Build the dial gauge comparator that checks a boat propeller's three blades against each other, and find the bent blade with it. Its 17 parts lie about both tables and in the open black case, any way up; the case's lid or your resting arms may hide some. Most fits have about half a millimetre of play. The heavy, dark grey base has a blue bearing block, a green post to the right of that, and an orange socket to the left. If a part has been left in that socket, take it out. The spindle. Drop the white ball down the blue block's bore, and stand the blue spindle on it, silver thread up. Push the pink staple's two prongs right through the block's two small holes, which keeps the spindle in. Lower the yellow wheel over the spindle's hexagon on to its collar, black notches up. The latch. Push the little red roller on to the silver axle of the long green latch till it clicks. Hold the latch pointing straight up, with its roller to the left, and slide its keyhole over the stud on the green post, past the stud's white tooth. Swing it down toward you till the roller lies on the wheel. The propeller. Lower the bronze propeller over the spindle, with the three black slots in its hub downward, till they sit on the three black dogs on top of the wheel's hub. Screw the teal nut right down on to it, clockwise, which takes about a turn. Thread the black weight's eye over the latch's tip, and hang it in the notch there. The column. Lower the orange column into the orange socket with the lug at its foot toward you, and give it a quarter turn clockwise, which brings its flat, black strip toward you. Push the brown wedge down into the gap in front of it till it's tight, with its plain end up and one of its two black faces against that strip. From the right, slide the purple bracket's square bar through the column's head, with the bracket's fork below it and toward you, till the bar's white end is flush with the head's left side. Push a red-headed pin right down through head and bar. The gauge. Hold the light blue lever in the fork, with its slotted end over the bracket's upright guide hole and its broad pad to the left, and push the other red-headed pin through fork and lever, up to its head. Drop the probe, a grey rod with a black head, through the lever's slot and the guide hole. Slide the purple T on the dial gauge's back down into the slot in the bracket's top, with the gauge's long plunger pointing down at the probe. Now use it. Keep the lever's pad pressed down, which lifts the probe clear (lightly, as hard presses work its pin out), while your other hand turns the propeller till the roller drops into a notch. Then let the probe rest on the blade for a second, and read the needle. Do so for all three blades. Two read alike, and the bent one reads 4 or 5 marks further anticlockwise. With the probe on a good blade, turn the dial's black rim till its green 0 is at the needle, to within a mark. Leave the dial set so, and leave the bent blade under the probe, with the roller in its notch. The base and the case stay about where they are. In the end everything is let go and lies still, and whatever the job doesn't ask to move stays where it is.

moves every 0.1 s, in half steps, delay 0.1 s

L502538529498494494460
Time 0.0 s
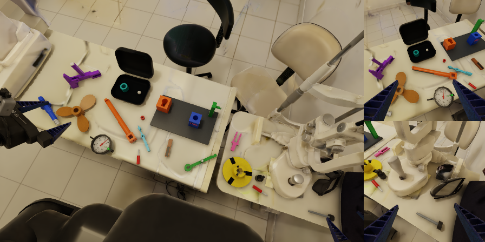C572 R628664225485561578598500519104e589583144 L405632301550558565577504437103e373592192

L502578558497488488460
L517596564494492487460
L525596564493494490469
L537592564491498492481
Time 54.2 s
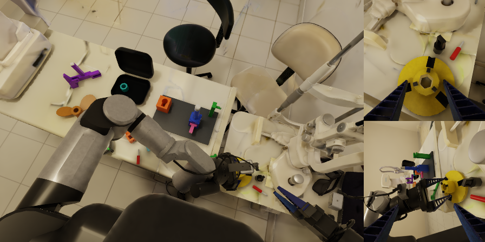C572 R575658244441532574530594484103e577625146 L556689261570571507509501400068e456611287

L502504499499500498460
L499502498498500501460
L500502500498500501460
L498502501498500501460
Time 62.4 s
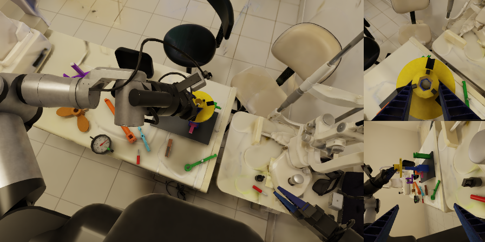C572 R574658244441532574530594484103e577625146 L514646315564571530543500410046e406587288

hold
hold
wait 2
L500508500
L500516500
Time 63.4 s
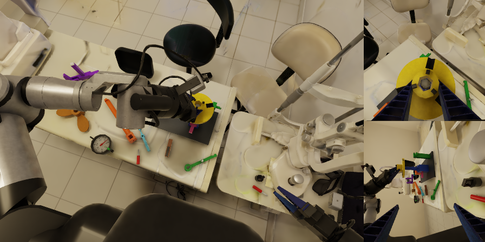C572 R574658244441532574530594484103e577625146 L514650314564571530543500410046e406590289

L500518500
L500520500
L500520500
L500520500
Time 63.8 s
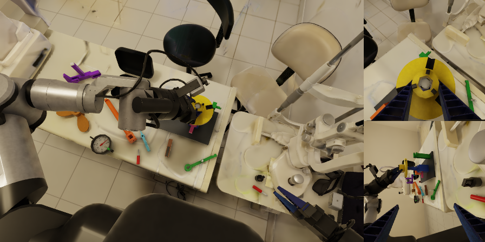C572 R574658244441532574530594484103e577625146 L514654315564571530543500410046e406592289

L501520498
L500520500
L500520500
L500518500
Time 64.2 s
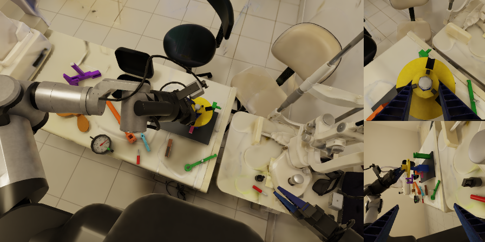C572 R574658244441532574530594484103e577625146 L514657314564571530543500410046e406594289

L499518498
L500520500e502524499
L500520500e504526499
L500518500
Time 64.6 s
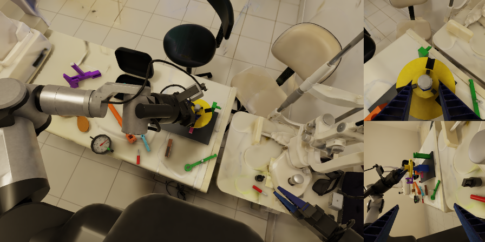C572 R574658244441532574530594484103e577625146 L514661314564571530543499410046e406597288

L501510502
hold
hold
hold
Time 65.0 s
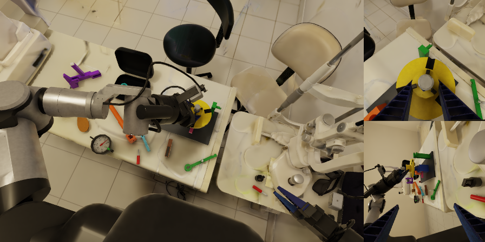C572 R574658244441532574530594484103e577625146 L514663314564571530543499410046e406599288

hold
L500502500
L500506500
L500508500
L500506500
L500504500
L500506500
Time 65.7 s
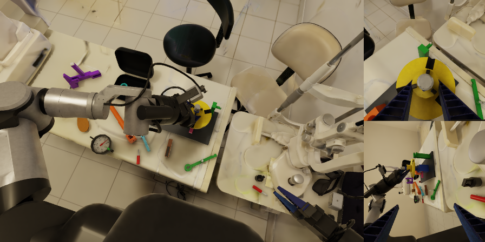C572 R574658244441532574530594484103e577625146 L514664314564571530543499410046e407600288

L500508500
L500506500
hold
hold
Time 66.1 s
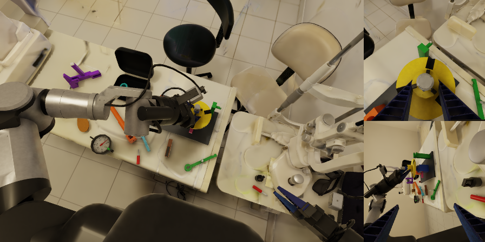C572 R574658244441532574530594484103e577625146 L514665314564571530543500410046e407600288

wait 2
L500506500
L499512498
L498518499
L500518500
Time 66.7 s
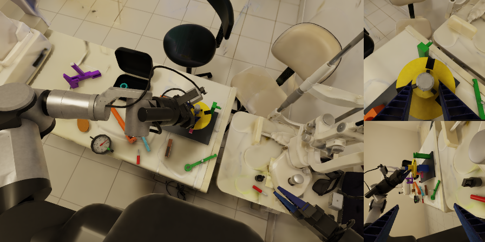C572 R574658244441532574530594484103e577626146 L514667314564571530543500410046e407601288

L500518500
L500516500
L498516501501498502490
L500516500
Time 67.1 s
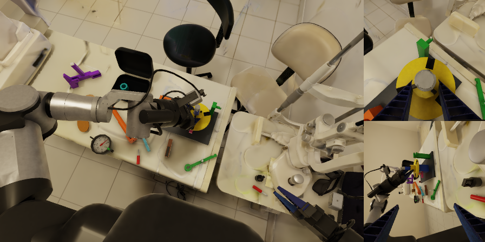C572 R574658244441532574530594484103e577626146 L514670314564571530543500410046e407603288

L499512498
L498508499
L500500500
hold
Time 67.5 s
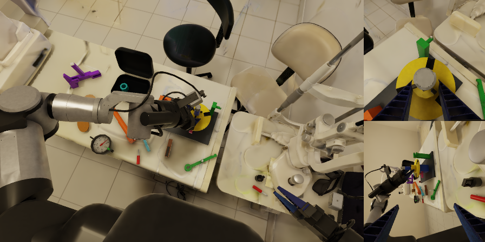C572 R574658244441532574530594484103e577626146 L515671314564570531544500410046e407604288

hold
hold
hold
L499500498500518500490
L501500498500534500490
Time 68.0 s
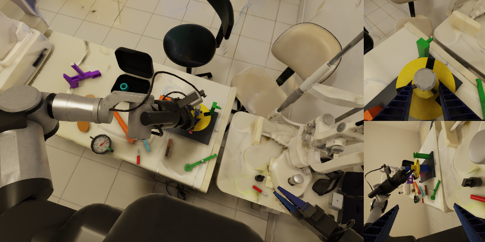C572 R574658244441532574530594484103e577626146 L515671314564571529541500409046e408603288

L500500500499538498490
L500500500500538500490
L500500500500534500490
L498500501500530500490
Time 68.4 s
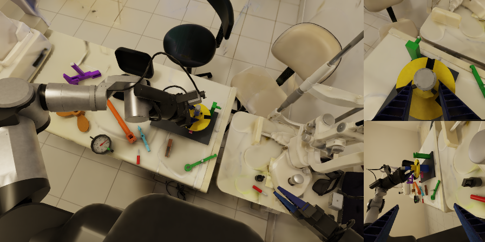C572 R574658244441532574530594484103e577626146 L515671314570570511514500401046e407597289

L498500501500524500490e506522500
L500500500498520501490e506526498
L501500502498516501490
L501500502498514501490
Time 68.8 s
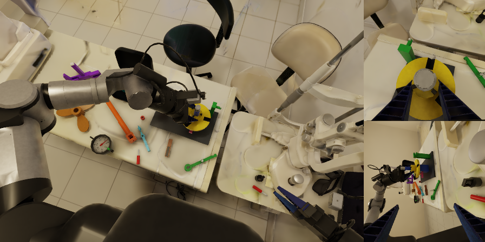C572 R574658244441532574530594484103e577626146 L515671313571570498496501400046e409599289

L498500501500508500490
hold
hold
hold
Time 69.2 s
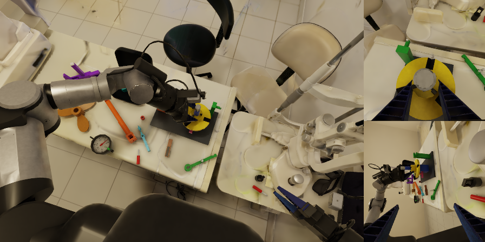C572 R574658244441532574530594484103e577626146 L515671313571570494491500400046e410601289

L498500501500500500514
L500500500500500500513
L500500500500500500512
hold
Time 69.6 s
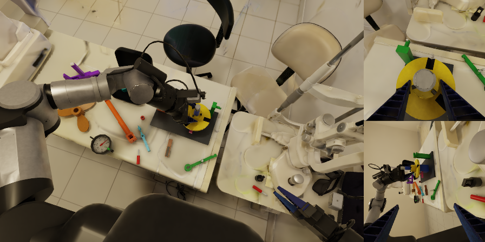C572 R574658244441532574530594484103e577626146 L515671313571570494491500400057e410601289

hold
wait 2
L476476503
L451454504
L450466506499496504500
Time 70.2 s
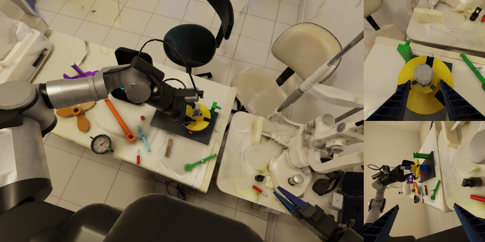C572 R574658244441532574530594484103e577626146 L511668314571570494491500400057e408599289

L459490502496496509500
L440514503497488524500
L419530509495480535500
L410536505494480537485
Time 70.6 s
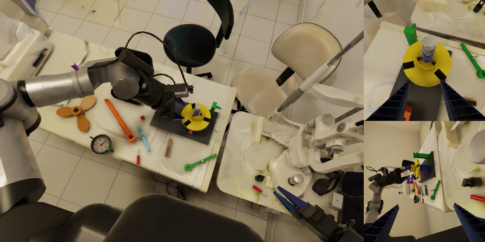C572 R574658244441532574530594484103e577626146 L499667315562578498500497400057e402593287

L410536507494478537485e490488495
L409534508494478537490e495496497
L412534507494478537500
L409536508494476537500
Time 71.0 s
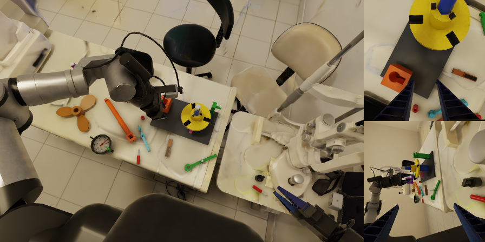C572 R574658244441532574530594484103e577626146 L480675317539592502517495402043e401590286

L411534509494478537500
L421532508493480533500
L434526509494482529500
L448520507496486522500
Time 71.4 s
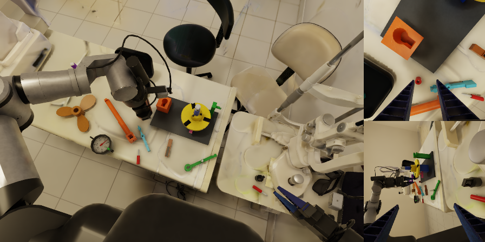C572 R574658244441532574530594484103e577626146 L463682318514599502534497406043e403589287

L460516505499490517500e507516502
L470512505498492513500e505518503
L477512498497494511500
L487506500500496506500
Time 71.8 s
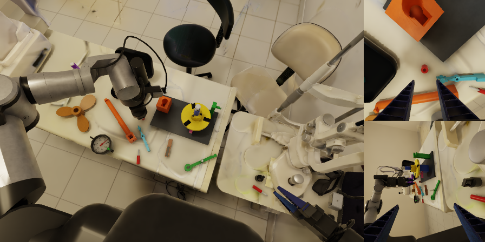C572 R574658244441532574530594484103e577626146 L455685320502600501540500409043e404592288

L496502499
hold
hold
L502526499498512501500
L503552497499524502500
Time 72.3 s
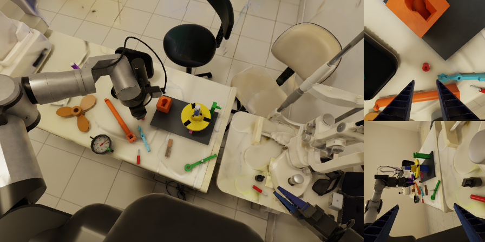C572 R574658244441532574530594484103e577626146 L454686320500600501540500408043e405592288

L500554494497518503500
L499540496498508501500
L500532500
L499530496
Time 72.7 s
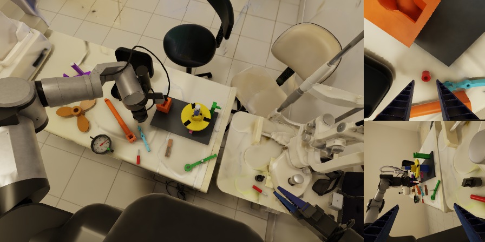C572 R574658244441532574530594484103e577626146 L454695320500600500530500405043e407597289

L499518498498502501460
L499508498498502501460
L501502498500500500472
L501502498500500500483
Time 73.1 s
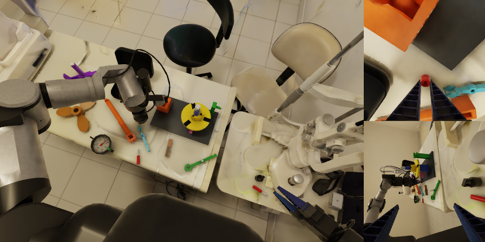C572 R574658244441532574530594484103e577626146 L454698319499600500529500404018e408598289

L499502498500500500483
L499502498500500500483
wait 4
L503464497
L505426494
L535406486502506499490
